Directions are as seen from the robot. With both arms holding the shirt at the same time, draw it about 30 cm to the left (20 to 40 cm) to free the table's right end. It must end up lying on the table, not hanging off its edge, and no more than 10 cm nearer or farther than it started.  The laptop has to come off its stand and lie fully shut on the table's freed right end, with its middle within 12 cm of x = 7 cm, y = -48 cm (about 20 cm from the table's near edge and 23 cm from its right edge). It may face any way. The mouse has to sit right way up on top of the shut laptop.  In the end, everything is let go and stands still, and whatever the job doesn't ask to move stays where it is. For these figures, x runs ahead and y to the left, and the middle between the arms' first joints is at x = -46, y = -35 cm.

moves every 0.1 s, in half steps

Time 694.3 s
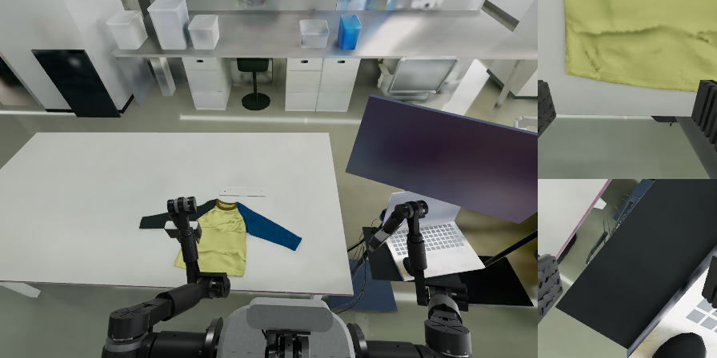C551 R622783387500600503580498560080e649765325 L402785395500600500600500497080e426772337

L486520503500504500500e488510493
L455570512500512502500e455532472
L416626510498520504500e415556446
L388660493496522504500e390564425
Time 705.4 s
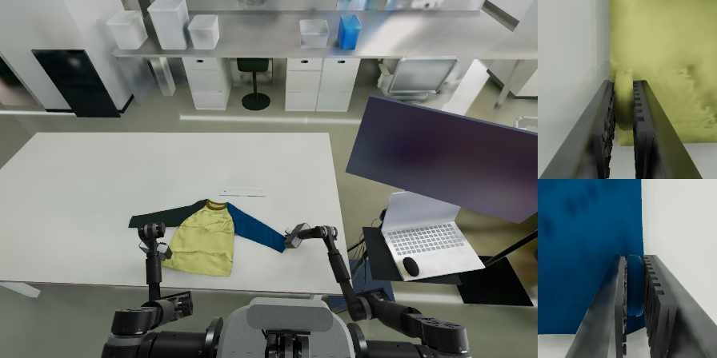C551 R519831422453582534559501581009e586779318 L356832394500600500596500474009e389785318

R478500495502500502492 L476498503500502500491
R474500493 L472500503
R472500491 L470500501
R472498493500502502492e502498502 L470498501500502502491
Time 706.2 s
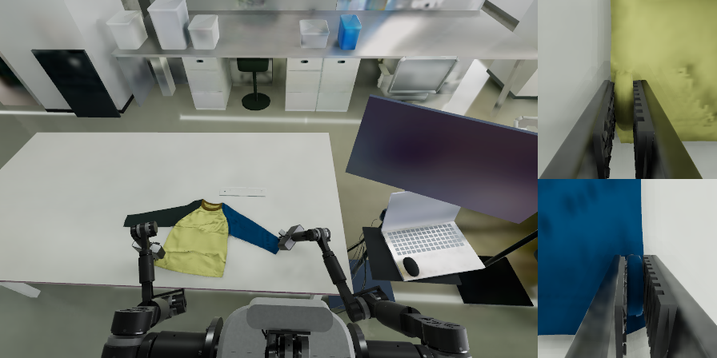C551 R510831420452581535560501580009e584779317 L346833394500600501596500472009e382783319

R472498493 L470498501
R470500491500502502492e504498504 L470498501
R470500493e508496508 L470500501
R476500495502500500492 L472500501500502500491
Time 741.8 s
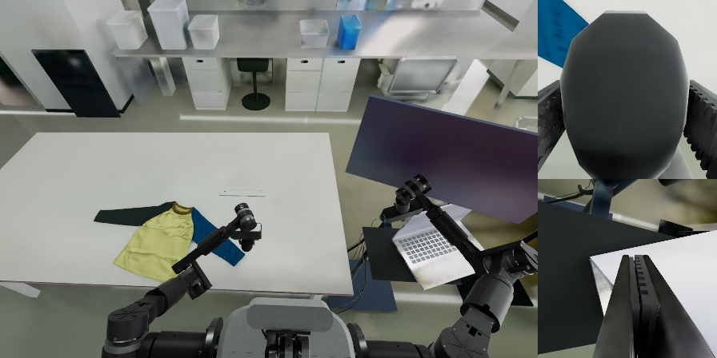C551 R647757405540589521590458510000e678711331 L470791395500600500600500496059e411762352

R514524499498514532500
R500500500500500500505
R500500500500500500505
R488500503
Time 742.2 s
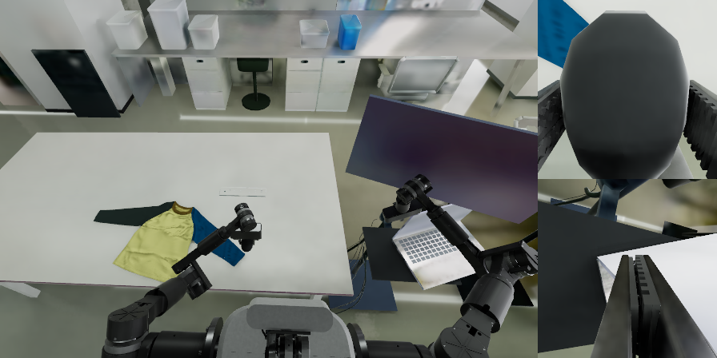C551 R645757405537590522591460511001e679711331 L470791395500600500600500496059e411762352

hold
hold
hold
R500496504500502492496
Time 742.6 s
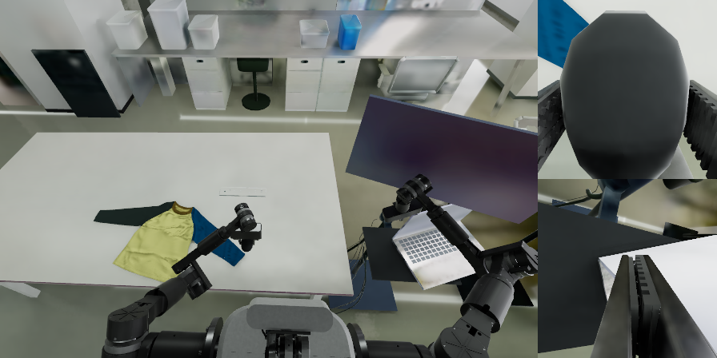C551 R645757405537590522591460511001e678711332 L470791395500600500600500496059e411762352

R500494510499504482500
R495492516499504474500
R495492520498504468500
R493490520498504468500
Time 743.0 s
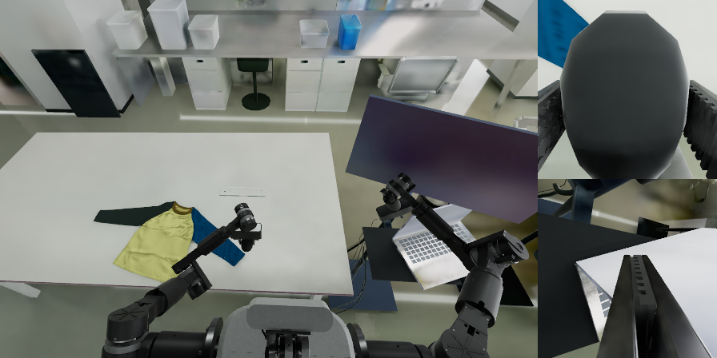C551 R647755408556580519581442507000e670710339 L470791395500600500600500496059e411762352

R495488518498506468500
R505488512500506468500
R510486508498504468500
R518484505498506466500
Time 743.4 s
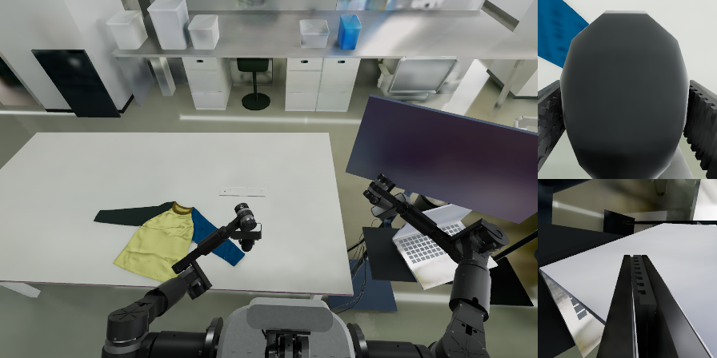C551 R649752410575564516564423504000e662709346 L470791395500600500600500496059e411762352

R520484503498506466500
R520486501498504466500
R520484503498506466500
R520484503498506468500
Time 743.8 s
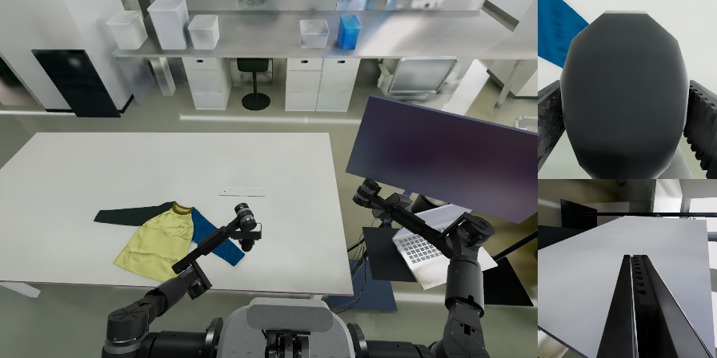C551 R654749411589545511545411503000e656708349 L470791395500600500600500496059e411762352

R520484501498506468500
R522486497499504476500
R522488497499502484500
R524486495499504486500
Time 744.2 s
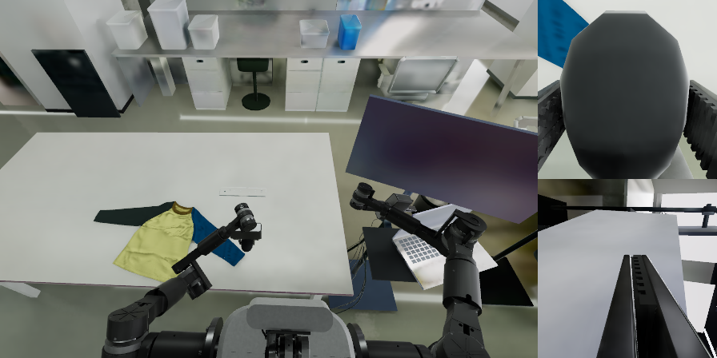C551 R659745410596527508527404502000e654707351 L470791395500600500600500496059e411762352

R516490495500502490500
R514494489500500494500
R513496481500502496500
R513496481500502496500
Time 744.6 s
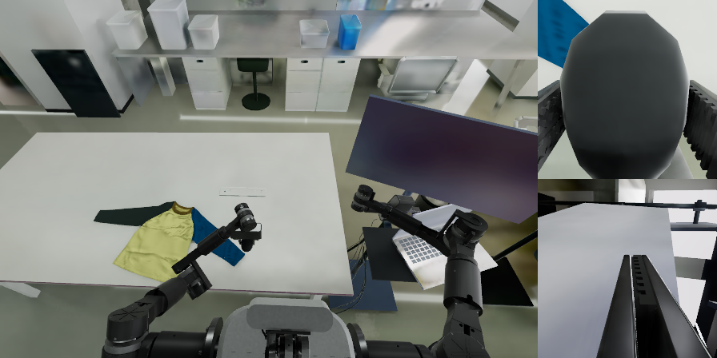C551 R662744408597522506522403502000e655707350 L470791395500600500600500496059e411762352

R509498482
R507498482
R507500484
R505500484
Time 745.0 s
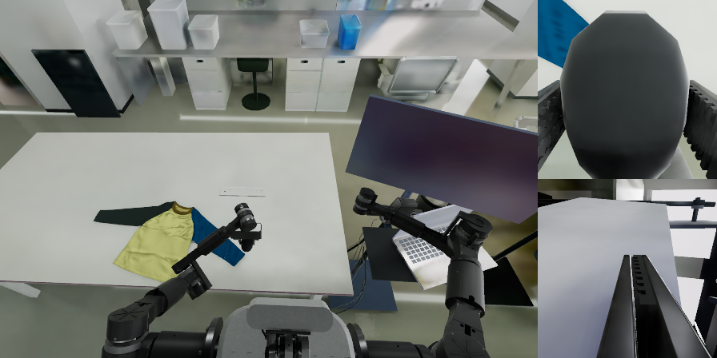C551 R663744404597522507521402502000e658706348 L470791395500600500600500496059e411762352

R505500488
R504500490
R503500488
R504500490
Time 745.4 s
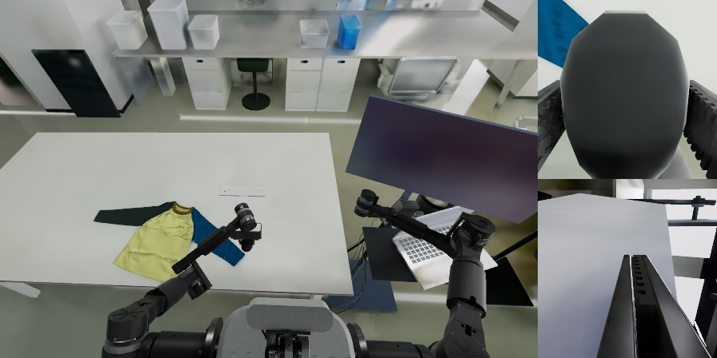C551 R664744402597521507521402502000e659706347 L470791395500600500600500496059e411762352

R504500490
R504500492
R504500492
R504500492
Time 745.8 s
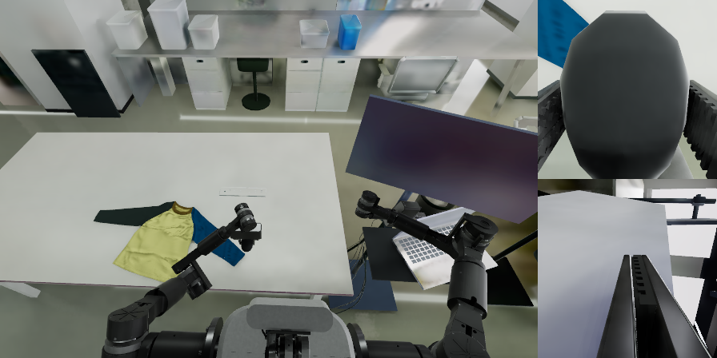C551 R664743400597521507521402502000e660706347 L470791395500600500600500496059e411762352

R504500494
R502500494
R502500496
R502502496
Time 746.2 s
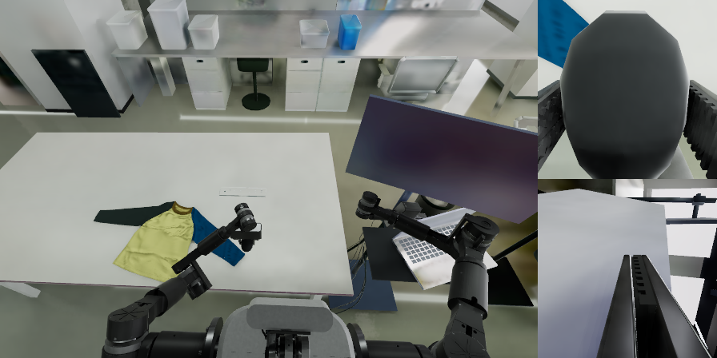C551 R665743399597521507521402502000e661706346 L470791395500600500600500496059e411762352

R502500494
R502500494
R502500496
R502500496
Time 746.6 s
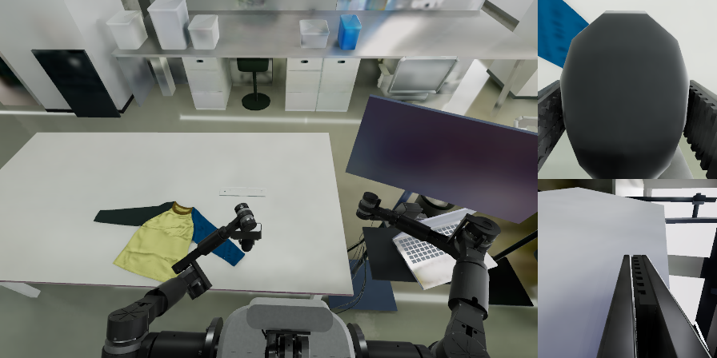C551 R665743398597521507521402501000e662706346 L470791395500600500600500496059e411762352

R502500494
R502500494
R502500494
R502500496
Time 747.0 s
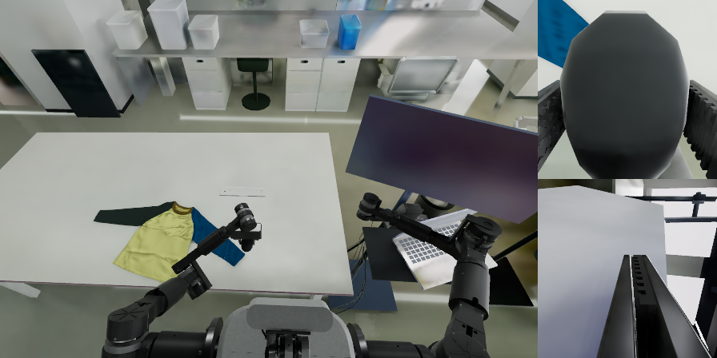C551 R665743397597521507521402501000e662706345 L470791395500600500600500496059e411762352

R502500496
hold
hold
hold
hold
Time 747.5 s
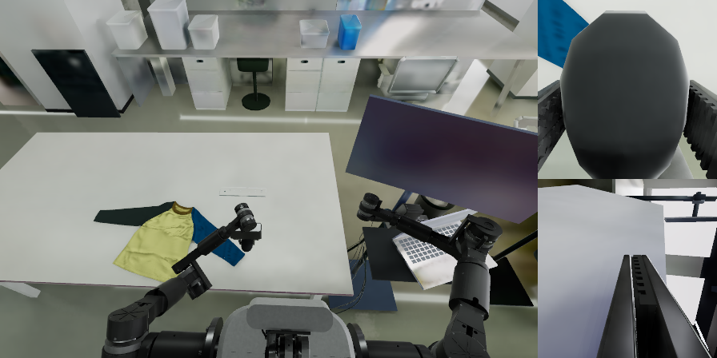C551 R665743397597521507521402501000e663706345 L470791395500600500600500496059e411762352

R503506488500500506500
R507510478498500510500
R509512476499500512500
R507508484500500508500
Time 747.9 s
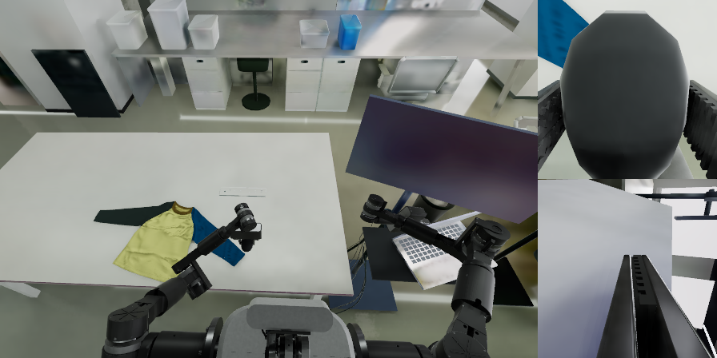C551 R666745393596528507528404502000e667706342 L470791395500600500600500496059e411762352

R507508482500500508500
R507512478499500512500
R509512476499500512500
R509512476499500512500
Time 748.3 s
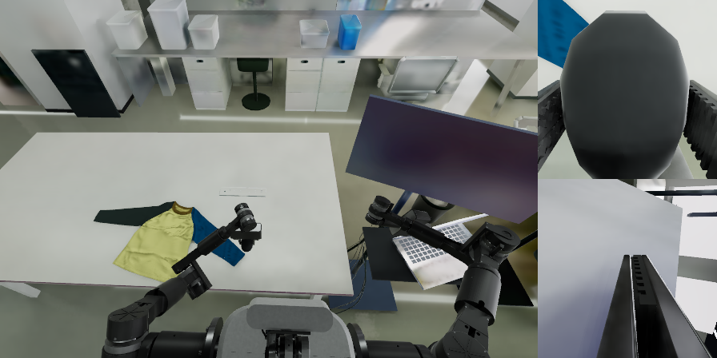C551 R667747389594535507535406503000e671706339 L470791395500600500600500496059e411762352

R509512474499500512500
R505508482500500508500
R505512486500500508500
R505520484498500510500
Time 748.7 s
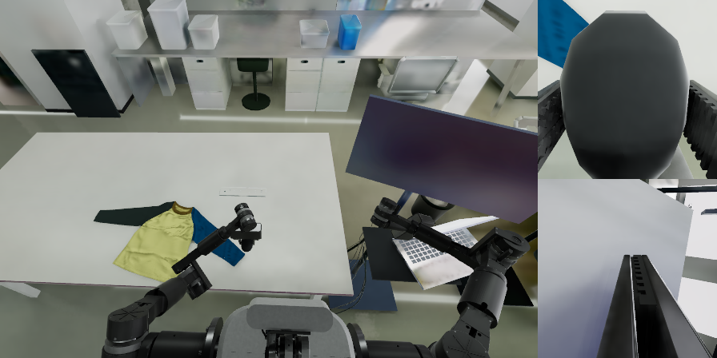C551 R669750384590543507542409503000e675707335 L470791395500600500600500496059e411762352

R507522482499500512500
R505522482501500512500
R507522480501502512500e519492481
R505514488498502508500e512488489
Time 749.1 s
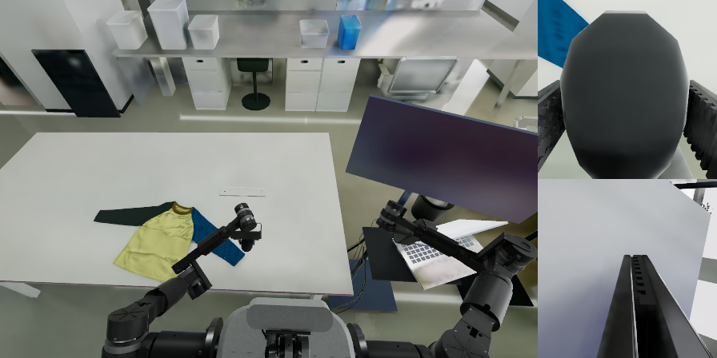C551 R669755380586551506550414504000e679708330 L470791395500600500600500496059e411762352

R506510492498500508500
R505520488501498514500
R507524484501498514500
R507524484501500514500
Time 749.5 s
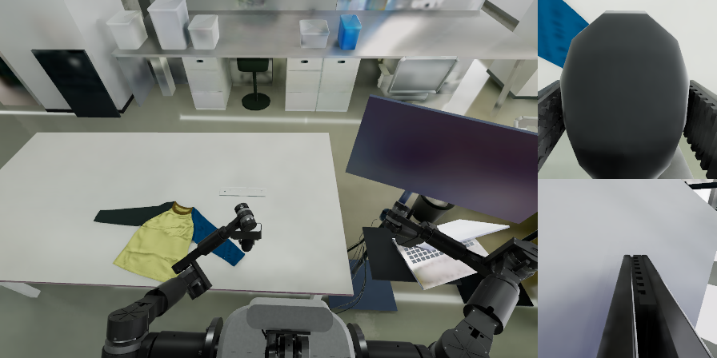C551 R670759378581559507558419504000e683707326 L470791395500600500600500496059e411762352

R505518488501500512500
R508518494501496516500e525480469
R510524500503492524500e536474454
R514516499505494520500
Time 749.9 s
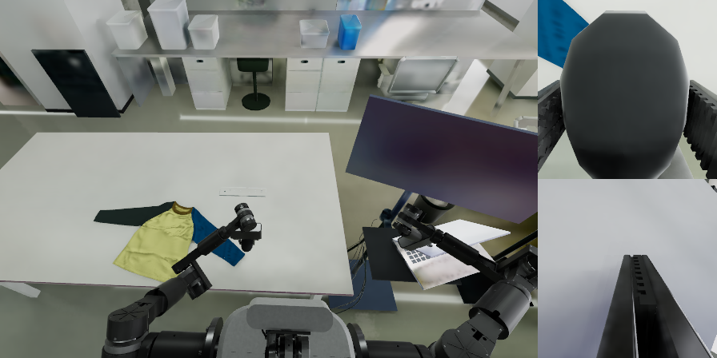C551 R671764377571570511569428506000e688705319 L470791395500600500600500496059e411762352

R514516497505496520500
R512524499505494526500
R514518497503494520500
R516516495503494520500e528474449
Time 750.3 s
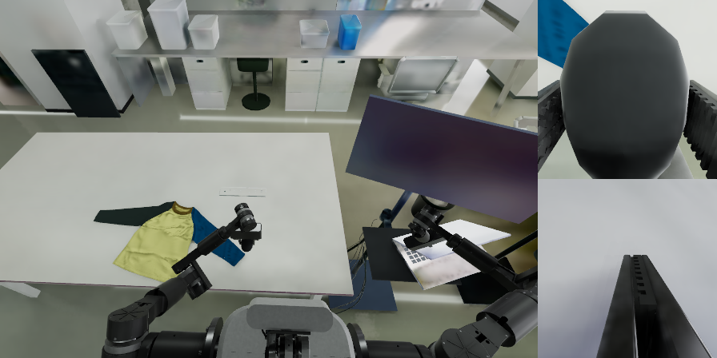C551 R672768378557580518580441508000e694703308 L470791395500600500600500496059e411762352

R512524499505492526500e531472436
R516514497505496520500
R516516497505496520500
R514524501505494526500
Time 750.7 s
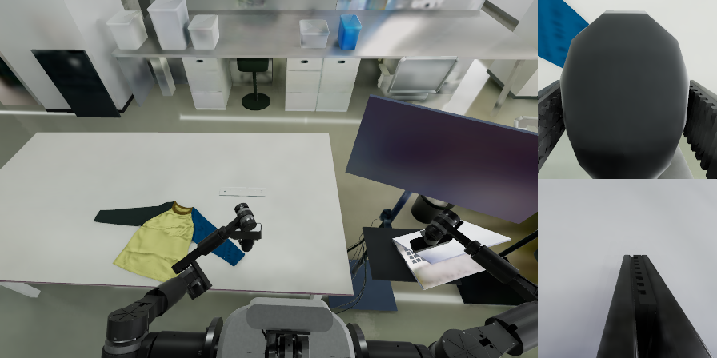C551 R673772379540588525589456512000e700699297 L470791395500600500600500496059e411762352

R516518495503496520500
R518518497507496518500
R516524503511496524500
R518518497507498518500
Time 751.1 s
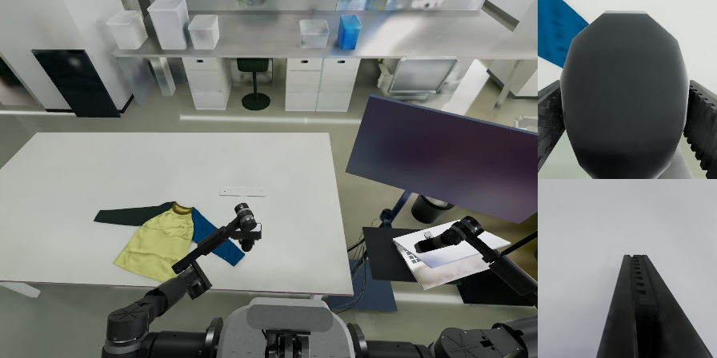C551 R674776380525592531594470514000e703697286 L470791395500600500600500496059e411762352

R518518497509498518500
R516522503513496523500
R520520497509498516500
R520520497511498518500
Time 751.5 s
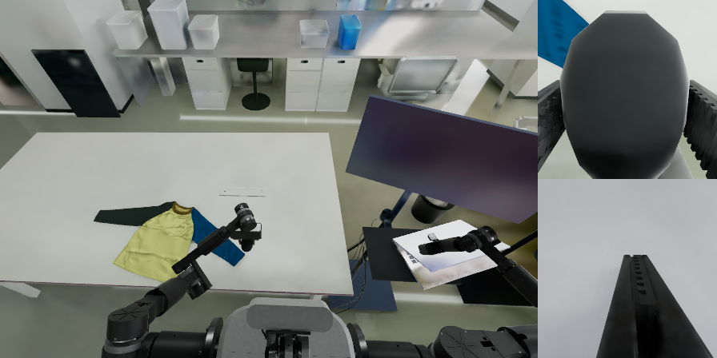C551 R676780381508591541598484515000e704694275 L470791395500600500600500496059e411762352

R516524501513496523500
R520520495509500516500
R518520497507500512500
R518524501507498512500
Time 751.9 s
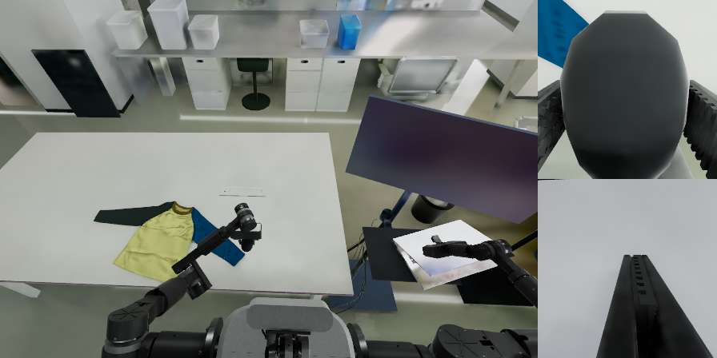C551 R679784382495588548598496517000e705693269 L470791395500600500600500496059e411762352

R522526501505498512500
R516520499502500508500
R516520499
R518522501
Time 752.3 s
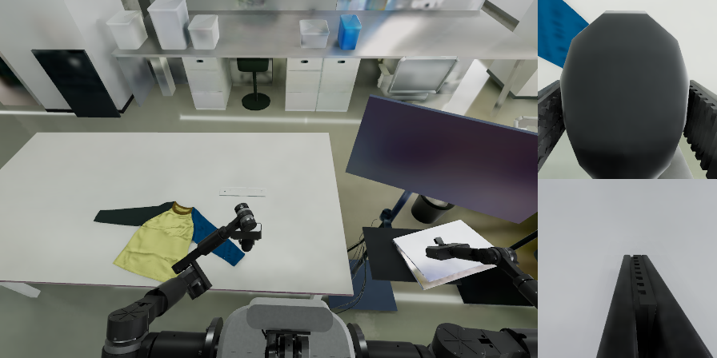C551 R683788383491586550598500517000e705692268 L470791395500600500600500496059e411762352

R518522503
R516520503
R512516501
R510512500
